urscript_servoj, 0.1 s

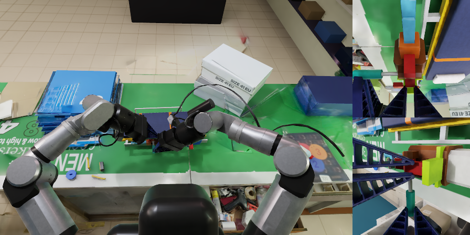R joints 53 -156 -75 -97 -159 44 -61, 383 39 161, 6 70 -71, 6 -71 -70, 10. L joints -101 66 -70 -82 -49 -69 138, 442 38 176, 5 -61 -79, 100 6 2, 11. Camera -5 -1 922, 59 -6 -81, -4 -100 4
servoj([0.9298, -2.7310, -1.3012, -1.6914, -2.7710, 0.7659, -1.0681]) # right
rq_move(230) # right
servoj([-1.7594, 1.1595, -1.2239, -1.4271, -0.8501, -1.2049, 2.4050]) # left
rq_move(228) # left

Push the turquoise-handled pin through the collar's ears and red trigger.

servoj([0.9315, -2.7308, -1.3015, -1.6889, -2.7694, 0.7627, -1.0676]) # right
rq_move(255) # right
servoj([-1.7608, 1.1582, -1.2238, -1.4273, -0.8480, -1.2055, 2.4044]) # left
rq_move(255) # left
